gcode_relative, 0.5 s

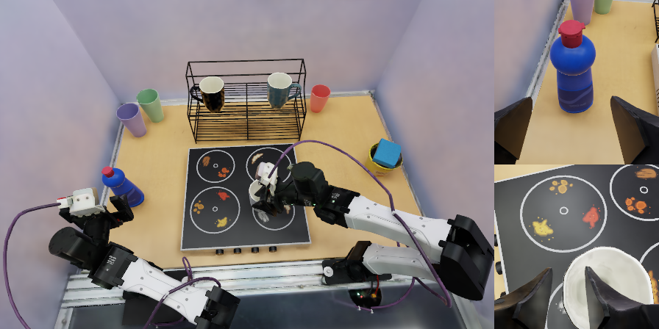R 189 -9 163, 28 87 -40, 95 -30 1, 35. L 196 405 208, 98 17 -13, 17 -99 1, 83. Camera -129 27 879, 52 -2 -85, -7 -100 -2

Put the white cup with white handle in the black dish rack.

T1 G91 G1 X0.5 Y0.1 Z2.0 A-0.1 B0.2 C0.0 S35.3
T2 G91 G1 X0.0 Y0.0 Z0.0 A0.0 B0.0 C0.0 S84.8
